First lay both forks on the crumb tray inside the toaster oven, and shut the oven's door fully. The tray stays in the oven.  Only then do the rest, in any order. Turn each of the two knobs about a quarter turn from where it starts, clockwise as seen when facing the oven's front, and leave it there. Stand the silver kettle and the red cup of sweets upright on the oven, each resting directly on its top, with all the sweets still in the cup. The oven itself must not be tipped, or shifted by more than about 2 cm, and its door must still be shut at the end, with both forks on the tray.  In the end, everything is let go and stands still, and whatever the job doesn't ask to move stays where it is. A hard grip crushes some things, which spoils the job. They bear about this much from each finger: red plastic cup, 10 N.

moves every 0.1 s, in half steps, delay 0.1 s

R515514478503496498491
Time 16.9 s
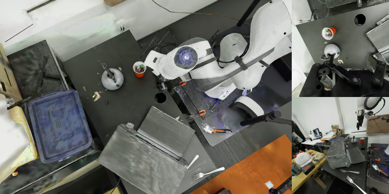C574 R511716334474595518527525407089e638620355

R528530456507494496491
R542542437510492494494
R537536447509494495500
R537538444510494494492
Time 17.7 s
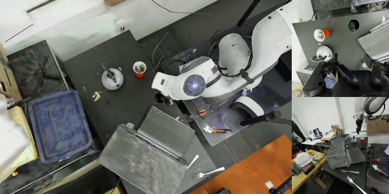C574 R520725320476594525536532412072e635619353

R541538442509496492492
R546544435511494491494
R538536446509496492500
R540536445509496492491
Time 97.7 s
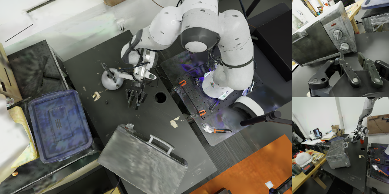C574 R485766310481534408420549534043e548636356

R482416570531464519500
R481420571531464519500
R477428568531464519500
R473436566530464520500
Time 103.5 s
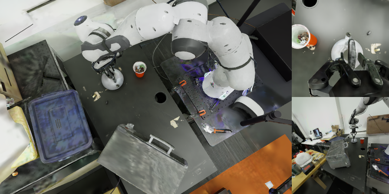C574 R452763361522593471418502443043e540644353

R502528492503500505500
R502522492503500505500
R501516495503502505500
R500512496503502505500
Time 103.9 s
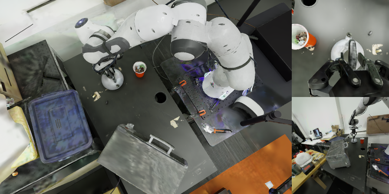C574 R453766360522593471418502442043e539645353

R500510496503502505500
R500510496503502505500
R501508495
R502502496
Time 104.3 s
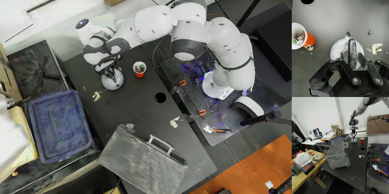C574 R452767360521594472418501443043e539645352

R503498498
R502492499
R503490501
R502492499
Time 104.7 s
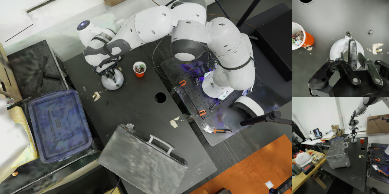C574 R452768360520594472418501443043e540644352

R502494499
hold
hold
hold
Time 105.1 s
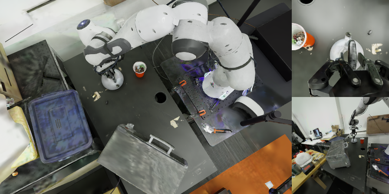C574 R453767359520594472418500443043e540643352

hold
R500502500500500500460
R498502501500500500460
R498502501500500500460
R498502501500500500469
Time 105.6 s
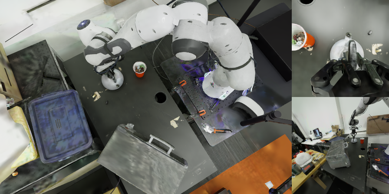C574 R453767359520594472418500443026e540643352

R498502501500500500479
R498502501500500500479
R498502501500500500479
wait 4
R498490501
R498478501
R498462501
R498448501
R501426502
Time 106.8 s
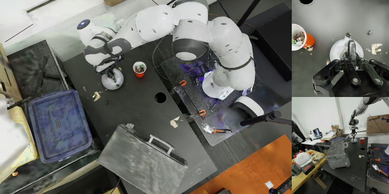C574 R452766359519594472418500443021e541643352

R504410502
R508400502
R512396505
R513422506
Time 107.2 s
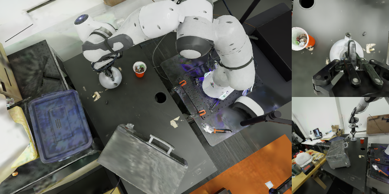C574 R451757358517594471417498444021e544639352

R512448509
R512470509501498495490
R513484511501498495490
R513488511501496495490
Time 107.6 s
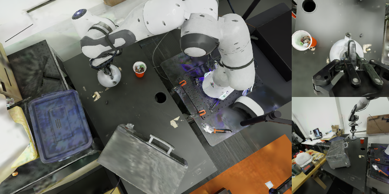C574 R451750358517594471417498444021e546637352

R512488509501496495490
R509486508
R503486505
R499490503
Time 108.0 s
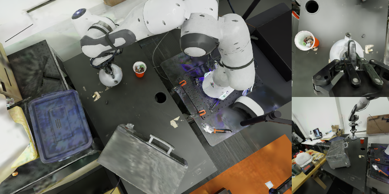C574 R453750359519594472418500443021e546637352

R498494501
hold
hold
hold
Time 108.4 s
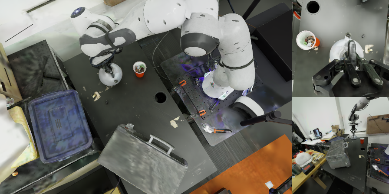C574 R453748360520594472418500443021e547636352

hold
R513470470500492500490
R527438439500484500490
R537408412500476500490
R545392394501472502490
R555388390501472502490
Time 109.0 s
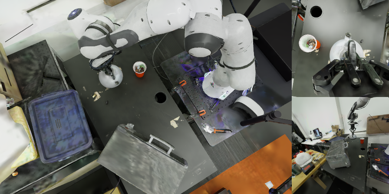C574 R455740353523594474423501436021e550633350

R560392392501472502490
R563396397500474500490
R563400400500474500490
R560406399500474500490
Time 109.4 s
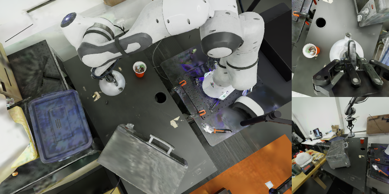C574 R461723336526594477434501425021e559626346

R560412395501474502490
R556430399501478502490
R551448407501480502490
R548460415500482500490
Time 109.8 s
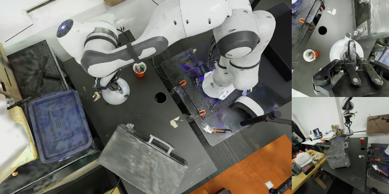C574 R469709321529594481444500417021e566622343

R535480444500488500490
R535488441500490500490
R537492435501490502490
R544492420501488502490
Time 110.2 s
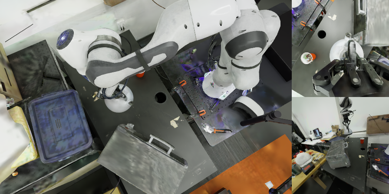C574 R473704311530594483451500413021e570620341

R537494435501490502490
R539498432501490502490
R540502429500490500490
R544504420500490500490
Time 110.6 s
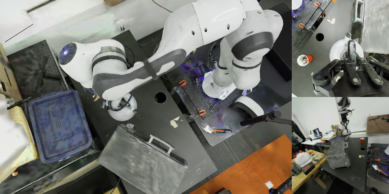C574 R478702301531594485457500410021e572619339

R535506436500492500490
R538508433499492503490
R539508427499492503490
R543510418499490503490
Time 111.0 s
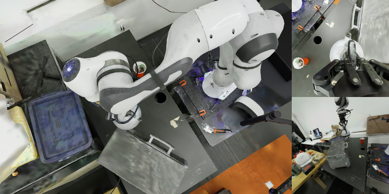C574 R483702291533594488462501408021e573619337

R533510433499494503490
R533512428498494504490
R531512425498492504490
R536514413498492504490
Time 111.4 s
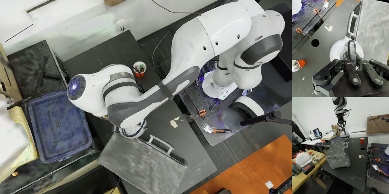C574 R489702281534593490467502406021e574619335

R526514428497494506490
R525516423497494506490
R525518419496492505490
R529518410498492504490
